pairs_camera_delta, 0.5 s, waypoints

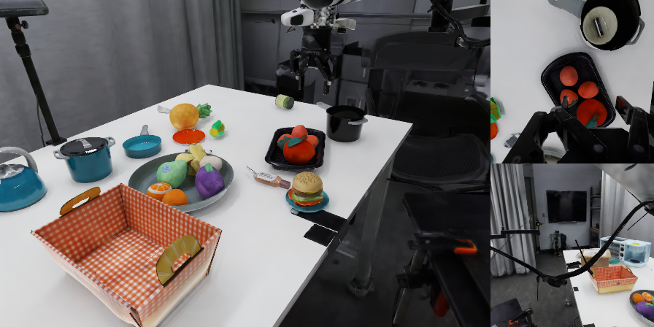R 187 -202 921, 5 86 51, 77 29 -57, 73. Camera 458, -3 -87 -49

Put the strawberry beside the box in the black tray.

position x=-6 y=+3 z=+0 rotation rx=-1.3 ry=-0.7 rz=+1.6 grip=+1
